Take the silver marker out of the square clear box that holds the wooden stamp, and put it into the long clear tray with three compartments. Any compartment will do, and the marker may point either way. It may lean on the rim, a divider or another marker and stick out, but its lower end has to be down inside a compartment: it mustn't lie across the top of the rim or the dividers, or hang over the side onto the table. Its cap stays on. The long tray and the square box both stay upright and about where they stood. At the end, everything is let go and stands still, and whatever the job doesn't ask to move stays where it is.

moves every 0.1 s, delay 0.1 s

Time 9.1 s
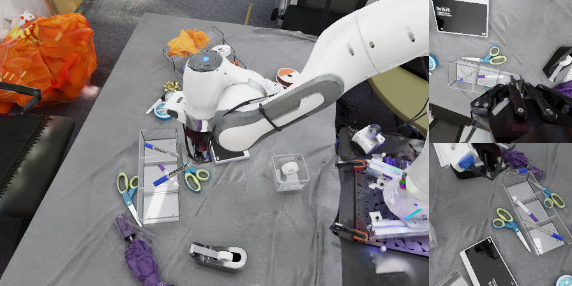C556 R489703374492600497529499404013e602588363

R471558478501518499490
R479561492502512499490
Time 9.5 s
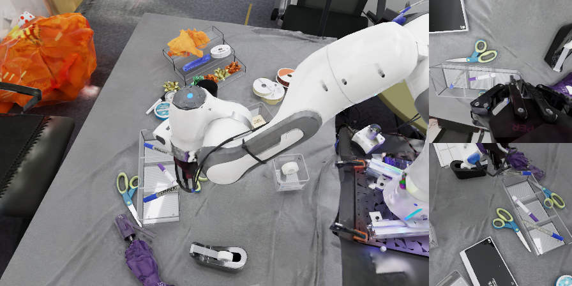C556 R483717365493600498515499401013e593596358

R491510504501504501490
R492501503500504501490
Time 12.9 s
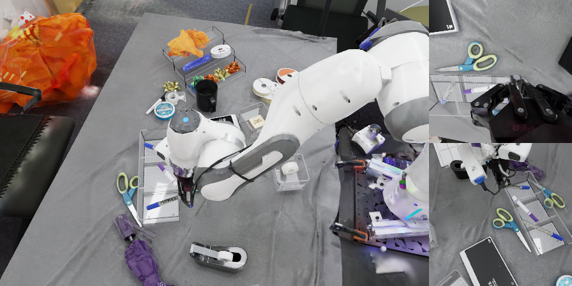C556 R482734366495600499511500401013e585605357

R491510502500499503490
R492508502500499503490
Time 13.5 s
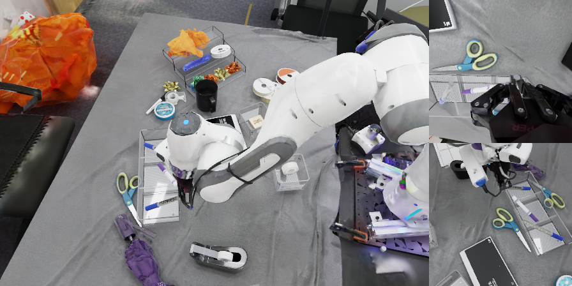C556 R481736366494600499510500401013e584606357

R498503501
hold
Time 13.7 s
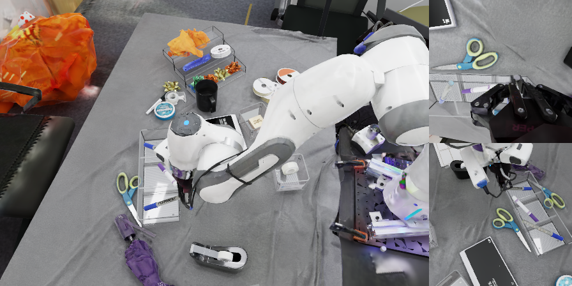C556 R480737366493600499511500401013e583607357

hold
hold
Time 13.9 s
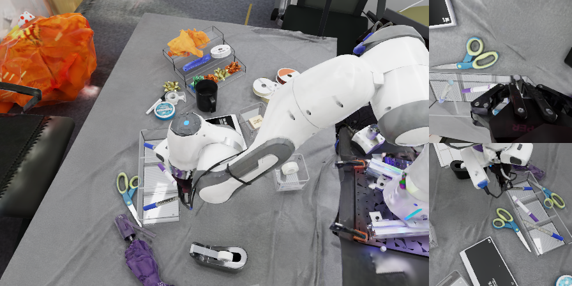C556 R480737366492600499511500401013e583607357

hold
R501500499500500500514
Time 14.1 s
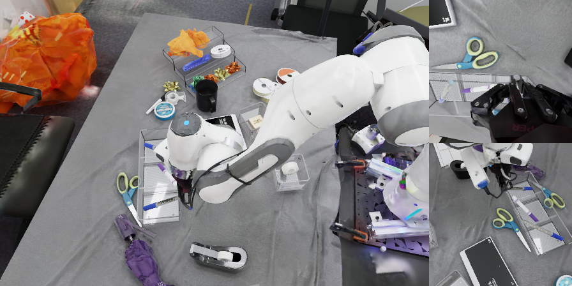C556 R480737366492600499511500401013e583607357

R501500499500500500514
R501500499500500500514
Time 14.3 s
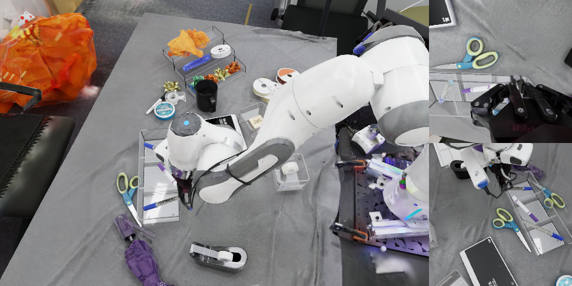C556 R480737366492600499511500401014e583607357

R501499500500500500513
hold
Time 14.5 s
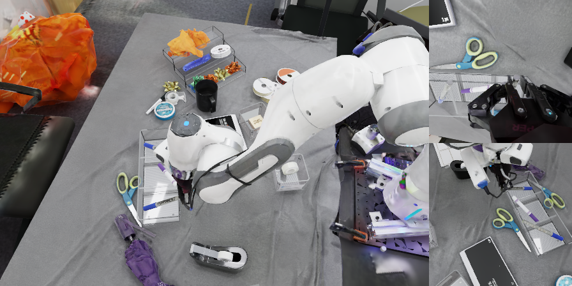C556 R480737366493600499511500401024e583607357

hold
hold
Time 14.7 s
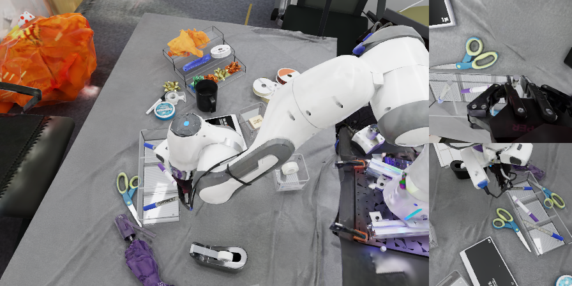C556 R480737366492600499511500401027e583607357

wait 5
R501474500
R501450500
R501427500500500500540
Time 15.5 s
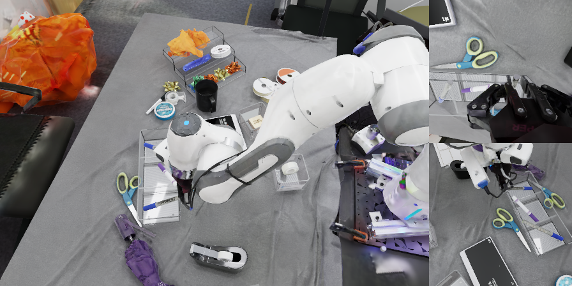C556 R479736366492600499511500401027e584606357

R505412500501500498540
R509432500501500498540
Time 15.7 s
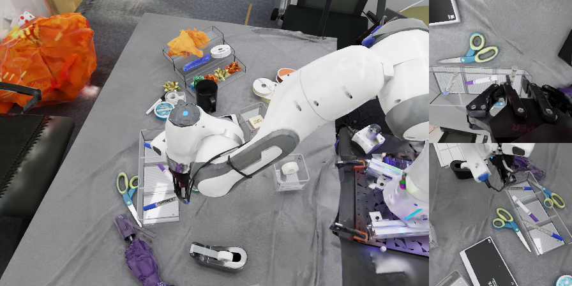C556 R477726366490599498512499401035e587603358

R511458501502501497540
R512484502503502497538
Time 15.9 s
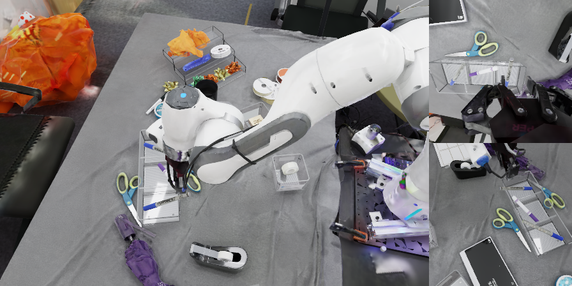C556 R477714365489599497513498401055e591598359

R513501503504502496528
R512506503504502496519
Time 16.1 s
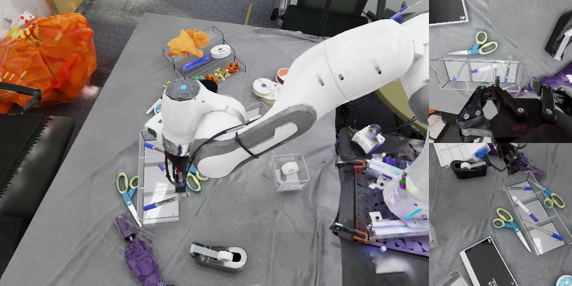C556 R477711365489599496513498401074e592596360

R511505502503502496509
R508502502503502497500
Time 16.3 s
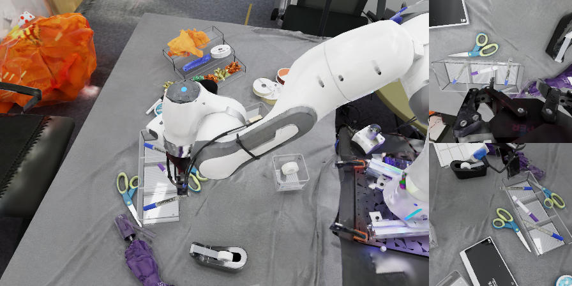C556 R478712366490600497512499401088e592596359

R504500501
R501498501
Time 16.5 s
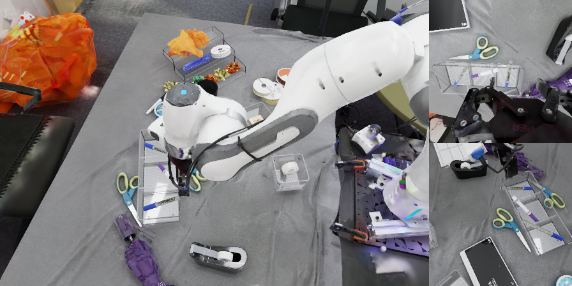C556 R479713366492600499512500401088e593596359

hold
hold
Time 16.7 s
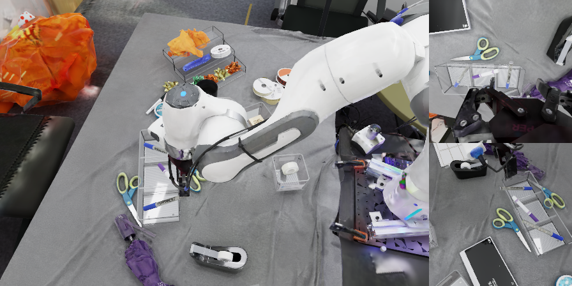C556 R480713366492600500511501401088e593596359

R499498500
R499498500
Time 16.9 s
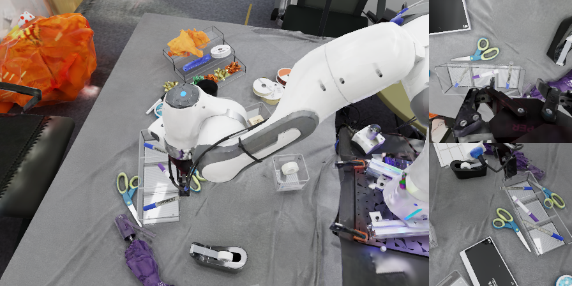C556 R480713366493600500511501401088e593596359

R499498499
R499498499
R499498499
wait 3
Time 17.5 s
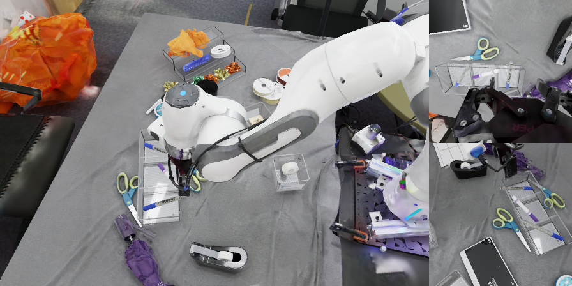C556 R480713366493600500511501401088e593596359

hold
hold
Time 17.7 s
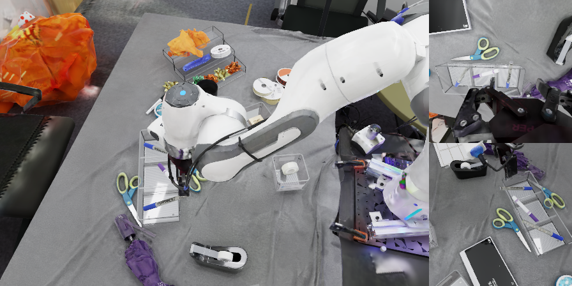C556 R480712366492600500511501401088e593596359

hold
hold
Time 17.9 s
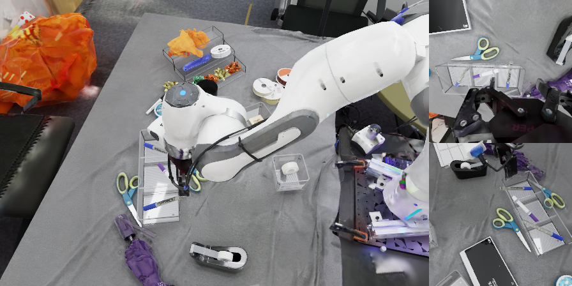C556 R480712366493600500511501401088e593596359

hold
hold
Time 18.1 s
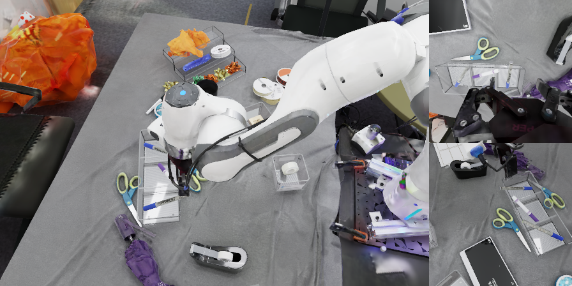C556 R480712366493600500511501401088e593596359

hold
hold
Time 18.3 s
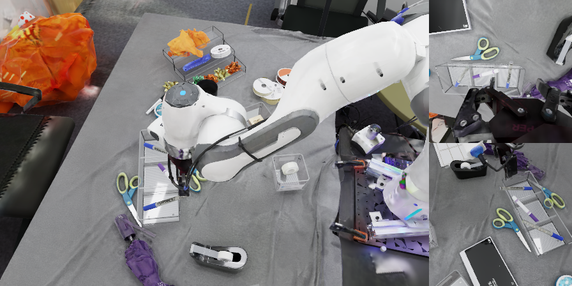C556 R480712366493600500511501401088e593596359

hold
hold
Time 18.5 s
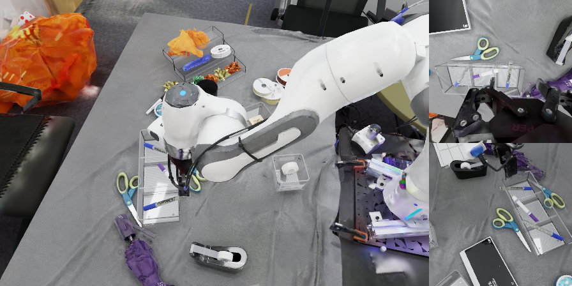C556 R480712366493600500511501401088e593596359

hold
hold
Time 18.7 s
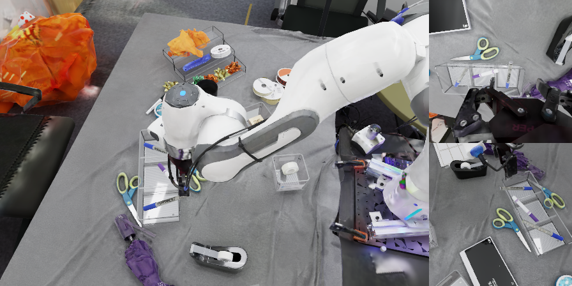C556 R480712366493600500511501401088e593596359

done
